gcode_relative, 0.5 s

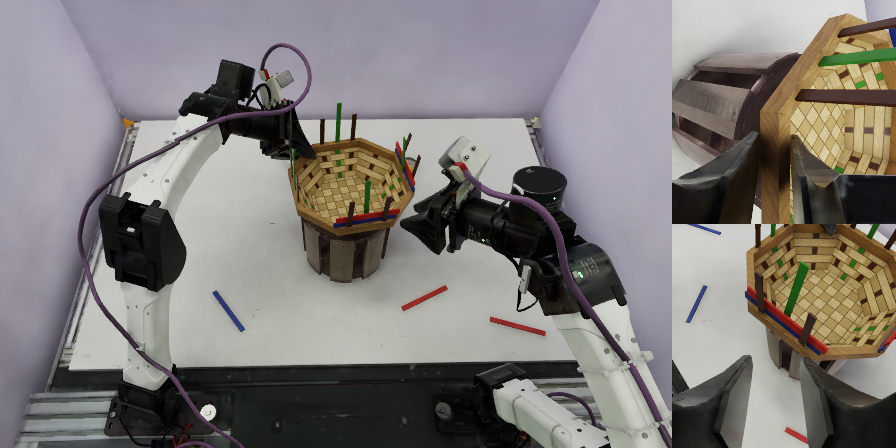R 219 -137 361, 58 77 -28, 80 -60 0, 31. L 455 34 237, 28 -78 -56, -32 -63 71, 19. Camera -169 -10 927, 55 -1 -84, -1 -100 1

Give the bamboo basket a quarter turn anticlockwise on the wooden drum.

T1 G91 G1 X0.0 Y0.0 Z0.0 A0.0 B0.0 C0.0 S31.7
T2 G91 G1 X-45.9 Y34.6 Z6.9 A0.7 B0.7 C26.4 S6.3
